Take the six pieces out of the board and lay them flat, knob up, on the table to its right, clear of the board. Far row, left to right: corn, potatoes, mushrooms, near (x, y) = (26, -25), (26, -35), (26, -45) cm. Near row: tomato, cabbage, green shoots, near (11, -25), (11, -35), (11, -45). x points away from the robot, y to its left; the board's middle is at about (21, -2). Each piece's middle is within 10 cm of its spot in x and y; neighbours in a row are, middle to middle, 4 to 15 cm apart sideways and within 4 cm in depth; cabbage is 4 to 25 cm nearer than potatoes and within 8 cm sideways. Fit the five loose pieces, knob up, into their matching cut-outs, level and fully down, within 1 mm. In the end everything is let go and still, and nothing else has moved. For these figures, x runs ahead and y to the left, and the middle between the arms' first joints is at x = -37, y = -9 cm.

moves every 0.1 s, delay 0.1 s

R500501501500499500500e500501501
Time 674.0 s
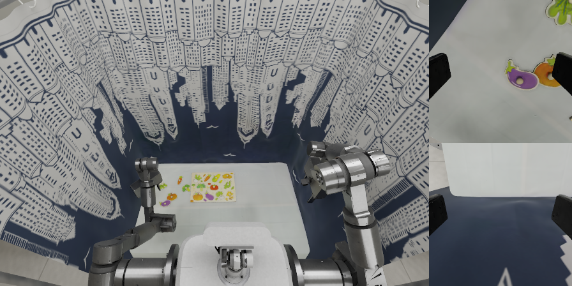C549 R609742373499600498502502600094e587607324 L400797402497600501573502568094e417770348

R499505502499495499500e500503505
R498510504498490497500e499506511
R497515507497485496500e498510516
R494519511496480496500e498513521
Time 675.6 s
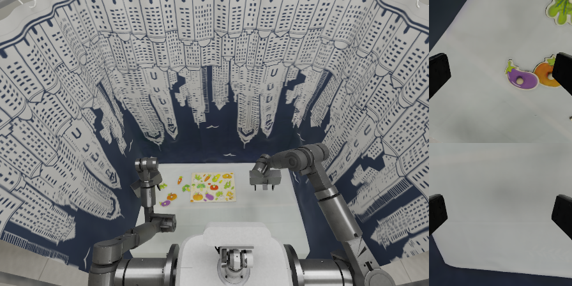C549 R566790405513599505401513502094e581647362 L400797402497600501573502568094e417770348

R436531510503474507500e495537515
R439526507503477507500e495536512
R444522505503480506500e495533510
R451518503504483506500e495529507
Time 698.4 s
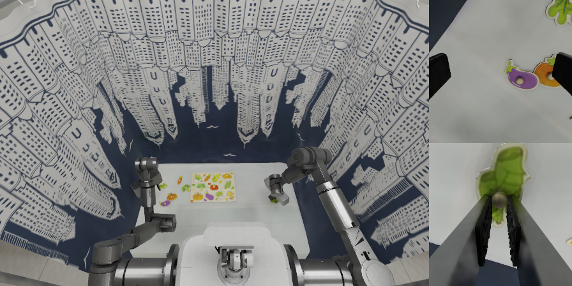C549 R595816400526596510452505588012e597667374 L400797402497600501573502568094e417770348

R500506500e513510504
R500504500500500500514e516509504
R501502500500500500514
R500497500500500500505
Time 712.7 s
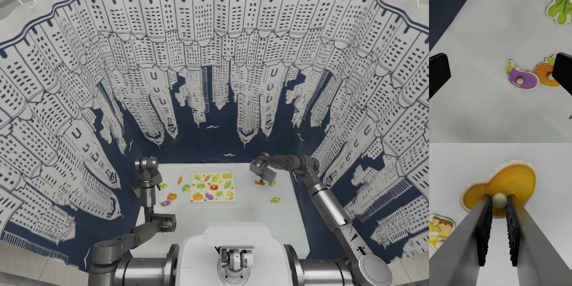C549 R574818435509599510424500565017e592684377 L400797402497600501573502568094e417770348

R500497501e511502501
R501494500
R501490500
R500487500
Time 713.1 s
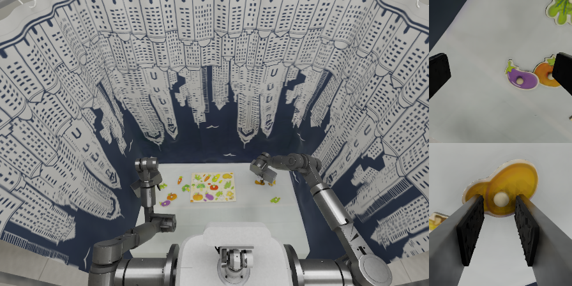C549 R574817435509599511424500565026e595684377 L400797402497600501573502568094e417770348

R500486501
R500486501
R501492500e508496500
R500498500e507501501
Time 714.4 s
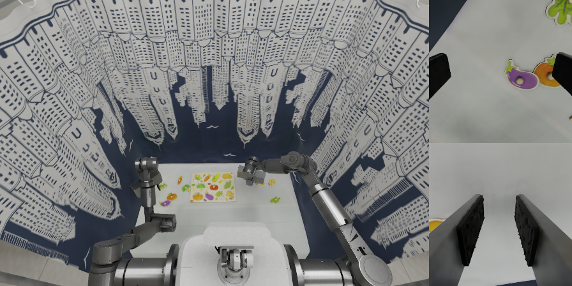C549 R549815426506599513404502528026e589686376 L400797402497600501573502568094e417770348

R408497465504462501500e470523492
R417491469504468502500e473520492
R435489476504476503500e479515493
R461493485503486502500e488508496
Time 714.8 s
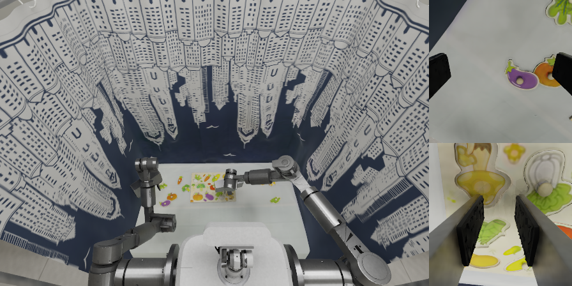C549 R511813413496598519403500476026e578695373 L400797402497600501573502568094e417770348

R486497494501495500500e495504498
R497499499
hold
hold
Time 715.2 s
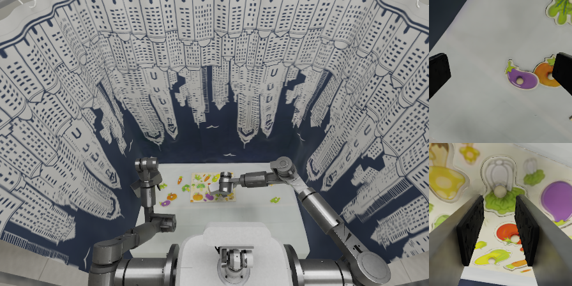C549 R505812410494598520405501468026e575697372 L400797402497600501573502568094e417770348

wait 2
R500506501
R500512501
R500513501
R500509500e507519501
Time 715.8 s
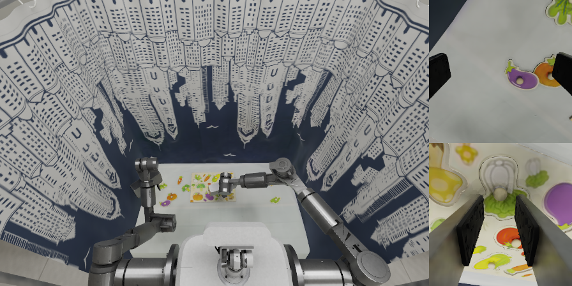C549 R505814411494598520405500468026e574699372 L400797402497600501573502568094e417770348

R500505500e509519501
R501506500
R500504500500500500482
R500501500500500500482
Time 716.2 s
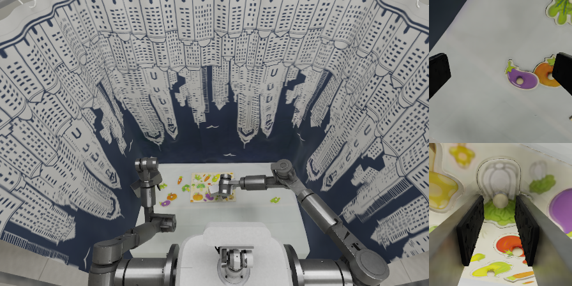C549 R505817411494598520405501468026e576705372 L400797402497600501573502568094e417770348

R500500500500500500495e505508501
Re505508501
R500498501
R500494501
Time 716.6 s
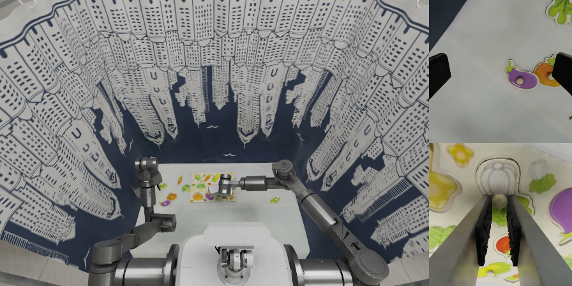C549 R505818411494598520405501468012e577707372 L400797402497600501573502568094e417770348

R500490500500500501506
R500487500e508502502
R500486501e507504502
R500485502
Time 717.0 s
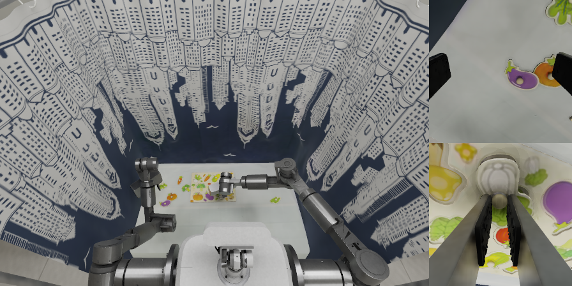C549 R505813411493598520405500467012e579706373 L400797402497600501573502568094e417770348

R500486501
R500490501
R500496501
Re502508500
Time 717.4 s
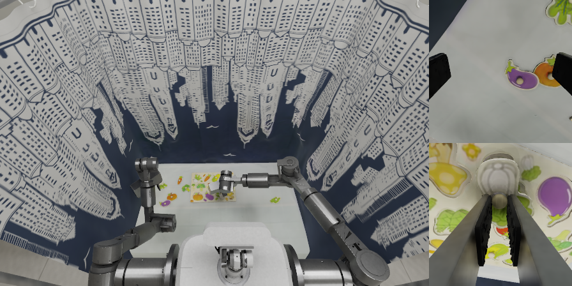C549 R505809411493598520406500467012e580704373 L400797402497600501573502568094e417770348

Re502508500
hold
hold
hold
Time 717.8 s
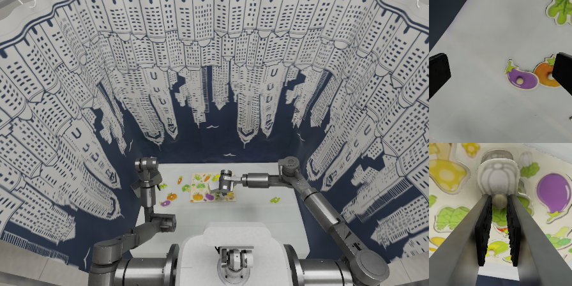C549 R504808411493598520405500468012e580705373 L400797402497600501573502568094e417770348

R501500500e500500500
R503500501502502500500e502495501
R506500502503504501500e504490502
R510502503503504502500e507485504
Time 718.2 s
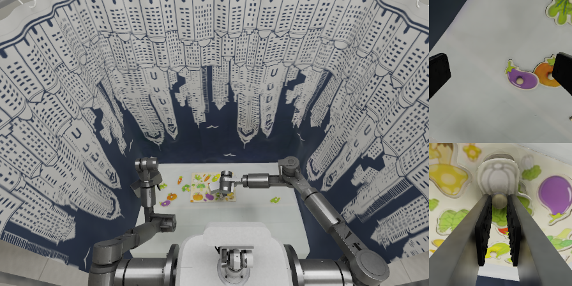C549 R505809411493598521405500470012e581704373 L400797402497600501573502568094e417770348

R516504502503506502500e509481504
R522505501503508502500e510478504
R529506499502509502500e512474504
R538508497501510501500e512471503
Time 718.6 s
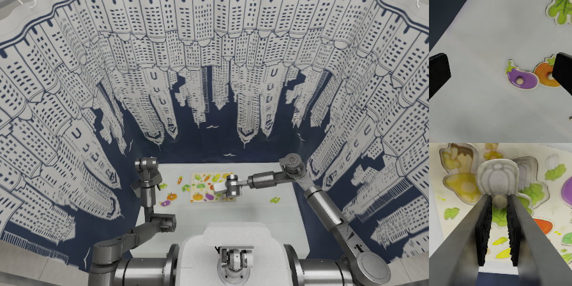C549 R513811411492596526402498480012e585695375 L400797402497600501573502568094e417770348

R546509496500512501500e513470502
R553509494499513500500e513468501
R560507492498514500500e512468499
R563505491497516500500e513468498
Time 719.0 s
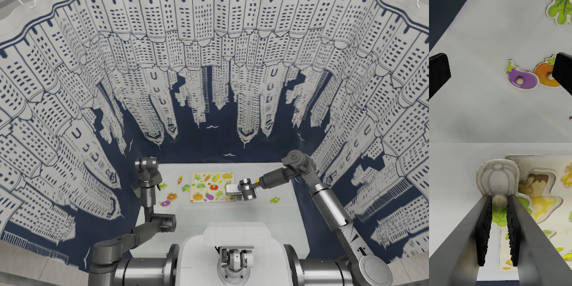C549 R530814409496596527400496497012e590684376 L400797402497600501573502568094e417770348

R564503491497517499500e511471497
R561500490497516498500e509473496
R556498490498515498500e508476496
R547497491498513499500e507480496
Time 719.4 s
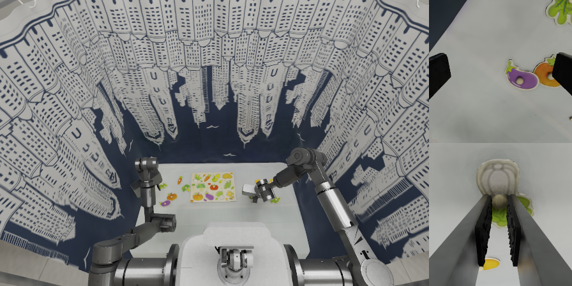C549 R560816403504597522403498525012e595671374 L400797402497600501573502568094e417770348

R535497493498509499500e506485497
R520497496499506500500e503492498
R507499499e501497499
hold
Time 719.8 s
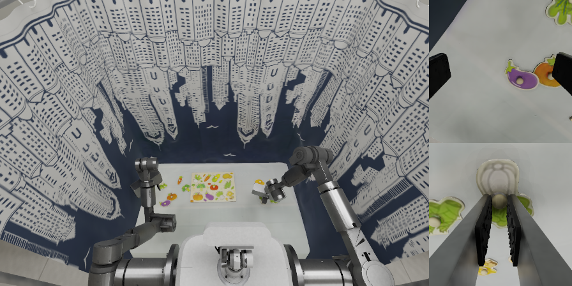C549 R574815401507598520407500536012e597665373 L400797402497600501573502568094e417770348

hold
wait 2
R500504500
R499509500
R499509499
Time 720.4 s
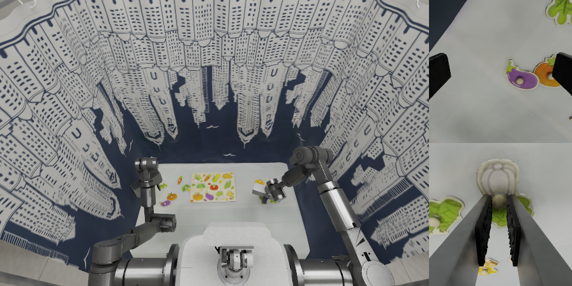C549 R573816401507598520407499537012e597666373 L400797402497600501573502568094e417770348

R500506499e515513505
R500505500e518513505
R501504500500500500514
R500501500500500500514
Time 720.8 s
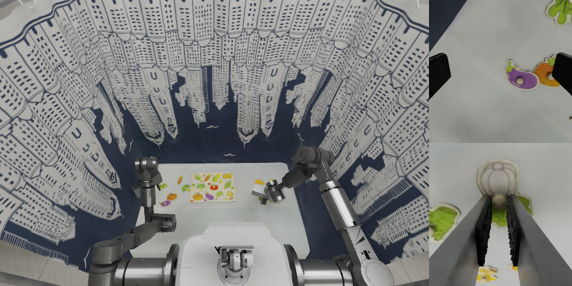C549 R573818401507598520407499537017e601670375 L400797402497600501573502568094e417770348

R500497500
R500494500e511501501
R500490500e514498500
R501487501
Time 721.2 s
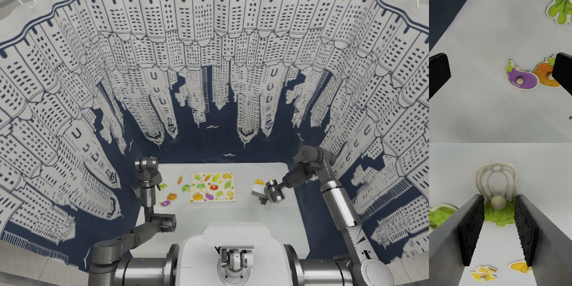C549 R573817401507598520407499537026e603670375 L400797402497600501573502568094e417770348

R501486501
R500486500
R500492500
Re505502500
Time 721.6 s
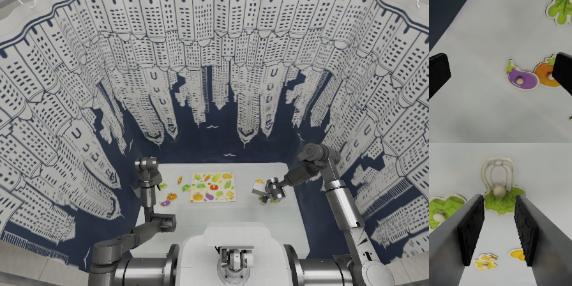C549 R573812401507598520407499537026e605666374 L400797402497600501573502568094e417770348

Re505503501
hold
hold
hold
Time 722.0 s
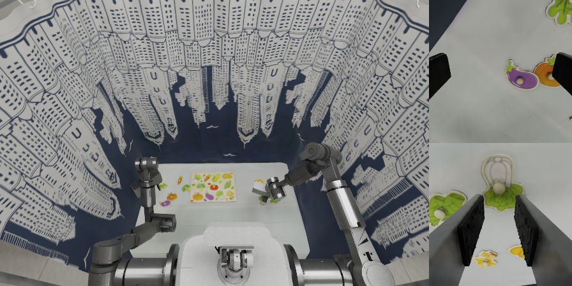C549 R573811401507598520407499537026e606666374 L400797402497600501573502568094e417770348

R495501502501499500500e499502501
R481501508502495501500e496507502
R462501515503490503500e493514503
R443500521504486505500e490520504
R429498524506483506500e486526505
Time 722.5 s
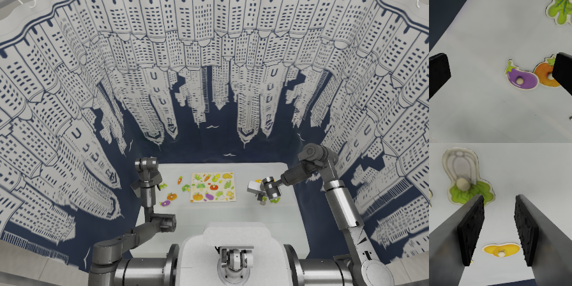C549 R565811405503597523404496529026e605669374 L400797402497600501573502568094e417770348

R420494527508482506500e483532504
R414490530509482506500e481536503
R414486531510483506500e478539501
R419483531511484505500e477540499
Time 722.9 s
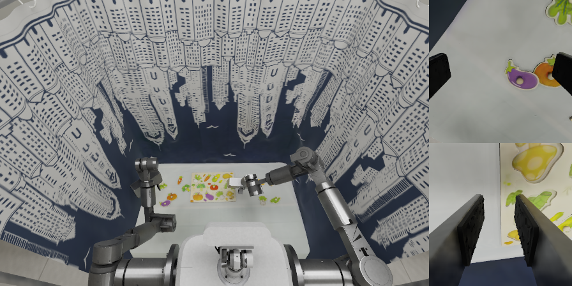C549 R526807420485593535401486497026e596684376 L400797402497600501573502568094e417770348

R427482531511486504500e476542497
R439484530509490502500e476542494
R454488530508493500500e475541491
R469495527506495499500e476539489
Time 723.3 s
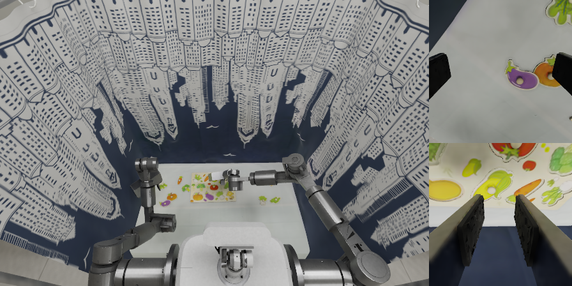C549 R497800435474586545404485475026e586702375 L400797402497600501573502568094e417770348

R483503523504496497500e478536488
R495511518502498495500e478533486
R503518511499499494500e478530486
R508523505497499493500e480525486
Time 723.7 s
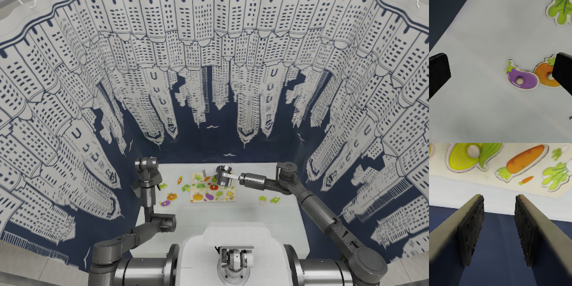C549 R492801445477585548405492468026e577717370 L400797402497600501573502568094e417770348

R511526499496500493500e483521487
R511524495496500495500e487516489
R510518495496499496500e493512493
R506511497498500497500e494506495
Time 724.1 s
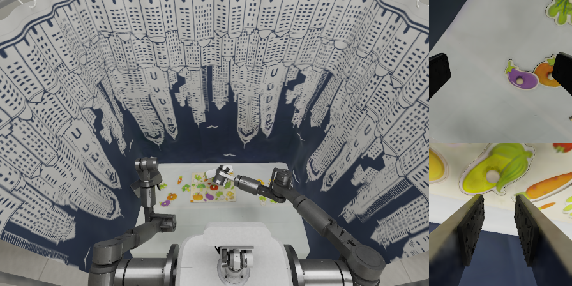C549 R496811445484589543405499467026e570725365 L400797402497600501573502568094e417770348

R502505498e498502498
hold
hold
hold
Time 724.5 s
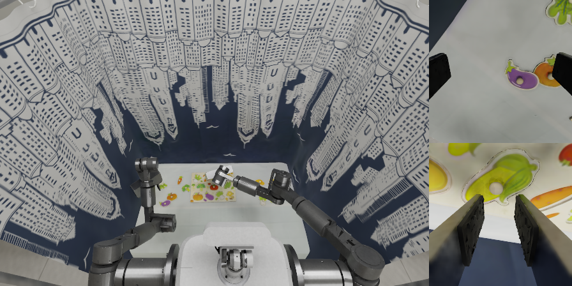C549 R497813444486590542405500468026e569726364 L400797402497600501573502568094e417770348

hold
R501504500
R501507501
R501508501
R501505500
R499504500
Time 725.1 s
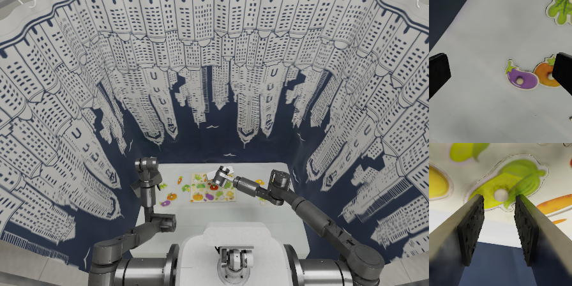C549 R498816444486590542405500468026e568727363 L400797402497600501573502568094e417770348

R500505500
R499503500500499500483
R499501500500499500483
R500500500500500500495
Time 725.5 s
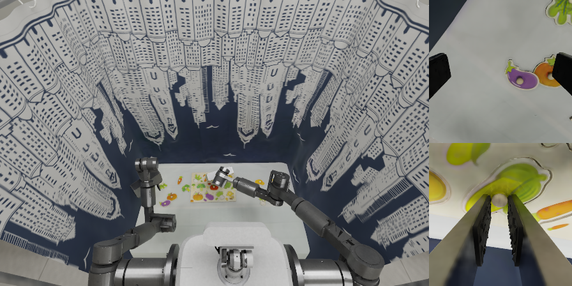C549 R498817444486590542405501467013e567728363 L400797402497600501573502568094e417770348

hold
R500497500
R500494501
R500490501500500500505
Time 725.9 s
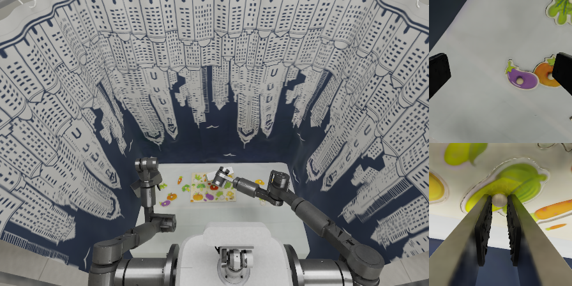C549 R497817444486590542406500467012e568728363 L400797402497600501573502568094e417770348

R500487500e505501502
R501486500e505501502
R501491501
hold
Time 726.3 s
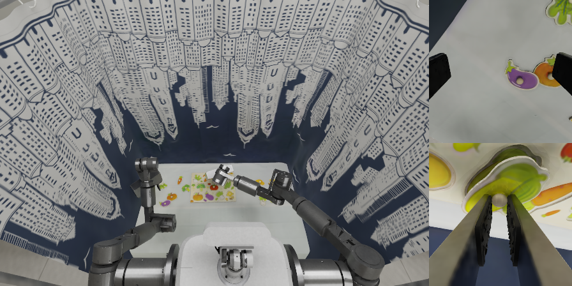C549 R497812444486590542406500467012e569727364 L400797402497600501573502568094e417770348

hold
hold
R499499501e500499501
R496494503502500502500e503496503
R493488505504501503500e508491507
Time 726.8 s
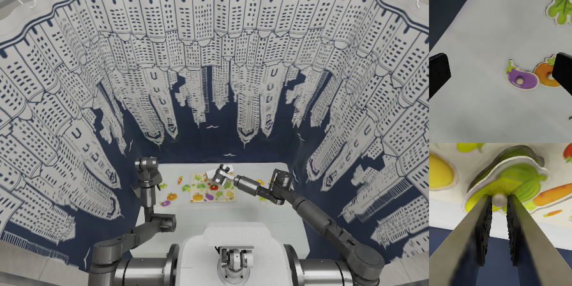C549 R497811444485589542405500467012e570726364 L400797402497600501573502568094e417770348

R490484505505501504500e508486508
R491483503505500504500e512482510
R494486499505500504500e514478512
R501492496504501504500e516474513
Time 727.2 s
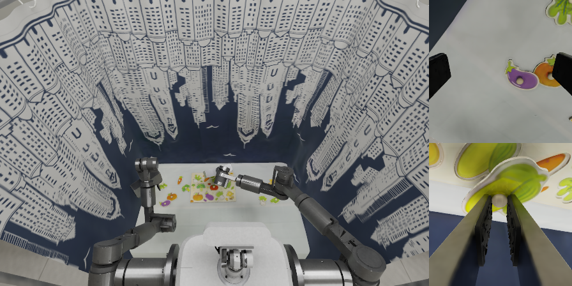C549 R493805445481585549405496469012e574720368 L400797402497600501573502568094e417770348

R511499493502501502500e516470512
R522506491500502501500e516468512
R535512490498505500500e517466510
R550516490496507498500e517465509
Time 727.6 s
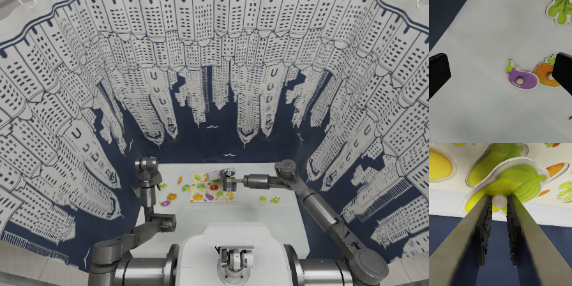C549 R499806441479584551404493473012e581707373 L400797402497600501573502568094e417770348

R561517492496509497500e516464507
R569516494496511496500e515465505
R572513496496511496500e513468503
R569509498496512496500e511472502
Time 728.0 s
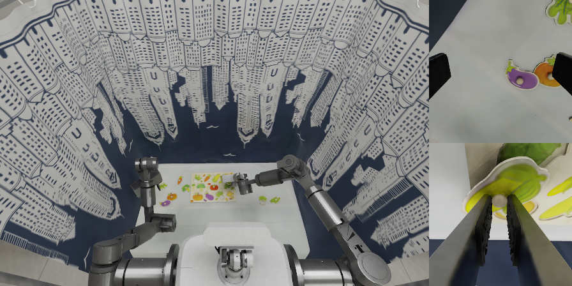C549 R526813437490587547401495488012e588693376 L400797402497600501573502568094e417770348

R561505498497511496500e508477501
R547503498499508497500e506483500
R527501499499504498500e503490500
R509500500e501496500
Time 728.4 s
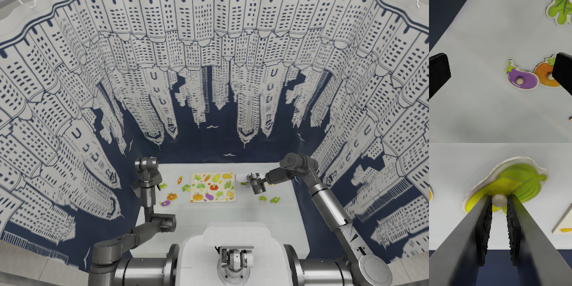C549 R548816436501589545400500502012e591684376 L400797402497600501573502568094e417770348

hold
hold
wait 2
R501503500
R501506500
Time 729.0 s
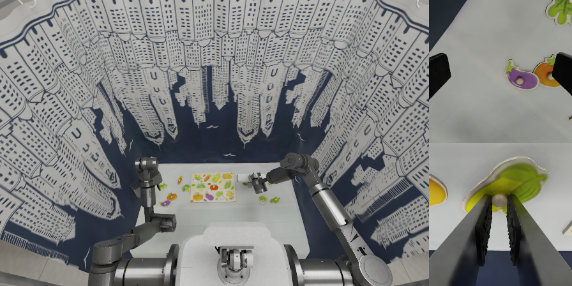C549 R552816436502590544400501503012e592683376 L400797402497600501573502568094e417770348

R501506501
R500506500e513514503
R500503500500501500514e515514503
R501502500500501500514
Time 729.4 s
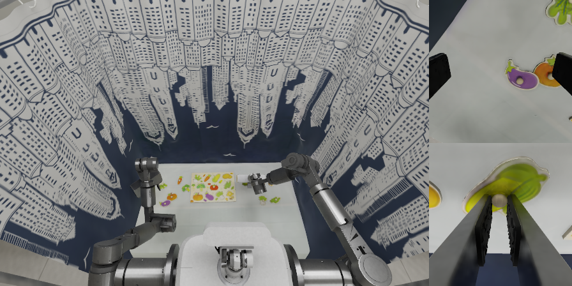C549 R551818436502590545400501503012e594686377 L400797402497600501573502568094e417770348

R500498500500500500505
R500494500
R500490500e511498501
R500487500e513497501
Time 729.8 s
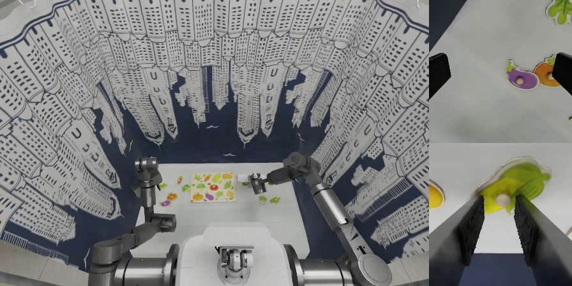C549 R551817436502590544400501503026e596687377 L400797402497600501573502568094e417770348

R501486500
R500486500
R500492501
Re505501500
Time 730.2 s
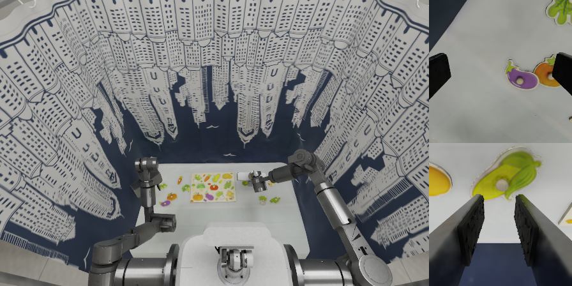C549 R551811436502590544400501503026e599684377 L400797402497600501573502568094e417770348

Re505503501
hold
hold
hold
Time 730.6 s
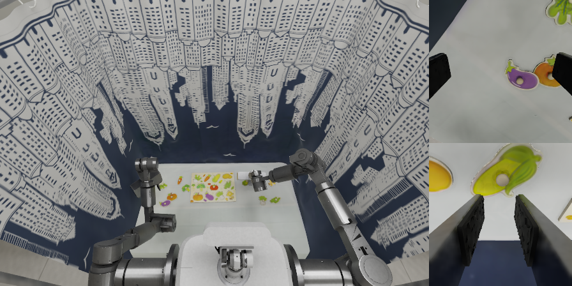C549 R551811436502589545400501504026e600685377 L400797402497600501573502568094e417770348

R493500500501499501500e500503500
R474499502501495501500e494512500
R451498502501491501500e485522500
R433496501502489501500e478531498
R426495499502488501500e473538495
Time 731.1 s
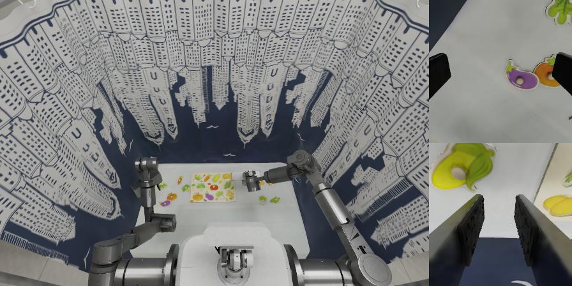C549 R537810438497589546400500494026e596691377 L400797402497600501573502568094e417770348

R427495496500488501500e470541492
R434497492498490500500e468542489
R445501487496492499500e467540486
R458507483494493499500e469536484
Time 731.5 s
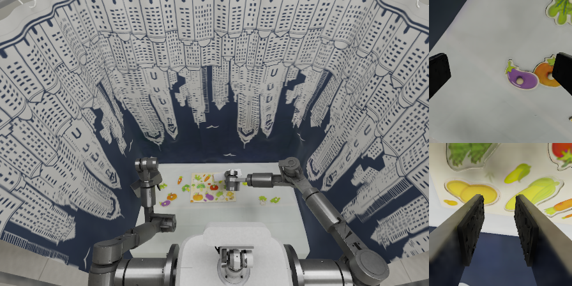C549 R507808436489589545403500476026e583708373 L400797402497600501573502568094e417770348

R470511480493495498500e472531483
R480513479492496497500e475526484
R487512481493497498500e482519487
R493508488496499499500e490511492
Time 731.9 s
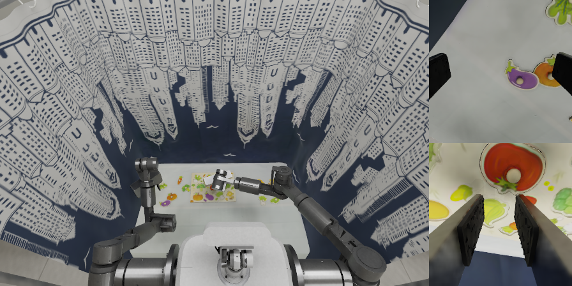C549 R495812429489593534405501468026e572720367 L400797402497600501573502568094e417770348

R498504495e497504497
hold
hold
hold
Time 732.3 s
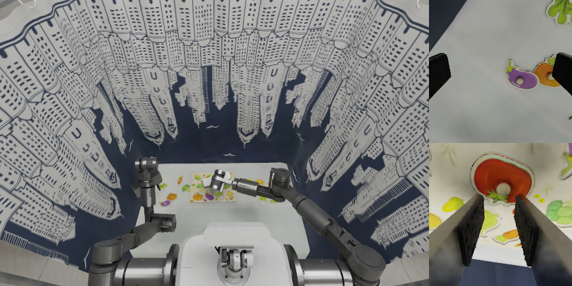C549 R494813427490594532405501468026e569723365 L400797402497600501573502568094e417770348

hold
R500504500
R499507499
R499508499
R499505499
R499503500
